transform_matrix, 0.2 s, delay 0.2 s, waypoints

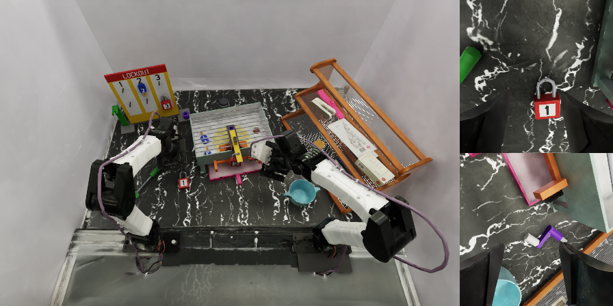R 258 -141 128, 42 43 -80, 91 -23 35, 67. L 294 241 58, 29 -1 -96, 15 -99 5, 60. Camera -192 2 962, 51 2 -86, 1 -100 -2
right matrix: 0.037 0.906 0.422 0.258 0.874 -0.234 0.425 -0.141 0.484 0.353 -0.801 0.128; gripper: 0.067
left matrix: 0.944 0.147 0.295 0.294 0.156 -0.988 -0.006 0.241 0.290 0.052 -0.956 0.058; gripper: 0.060

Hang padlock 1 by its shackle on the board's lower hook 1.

right matrix: -0.188 0.944 0.270 0.272 0.936 0.090 0.340 -0.168 0.297 0.316 -0.901 0.123; gripper: 0.068
left matrix: 0.976 0.212 -0.059 0.233 0.212 -0.977 -0.006 0.218 -0.059 -0.006 -0.998 0.066
